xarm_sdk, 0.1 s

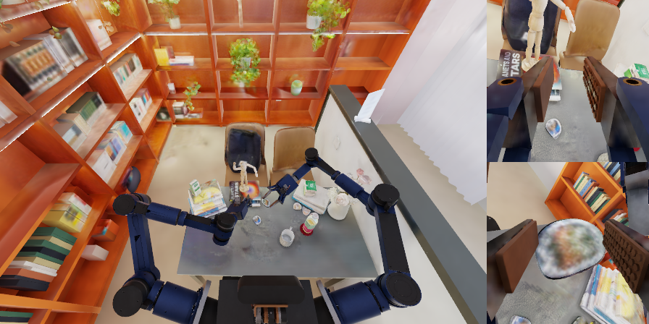R 424 -56 366, -54 76 -36, 55 64 53, 52. L 445 63 377, 82 -27 -50, -12 -94 32, 25. Camera -75 57 1256, 66 1 -75, 0 -100 -2
right.set_servo_cartesian([424.4, -55.6, 365.7, 124.0, -50.2, -172.2])
right.set_gripper_position(590)
left.set_servo_cartesian([444.9, 63.2, 377.0, 147.8, -53.7, 19.6])
left.set_gripper_position(279)

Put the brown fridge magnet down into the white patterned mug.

right.set_servo_cartesian([424.5, -55.6, 365.5, 124.0, -50.2, -172.3])
right.set_gripper_position(553)
left.set_servo_cartesian([419.6, 43.0, 383.5, 132.8, -41.6, 27.7])
left.set_gripper_position(278)
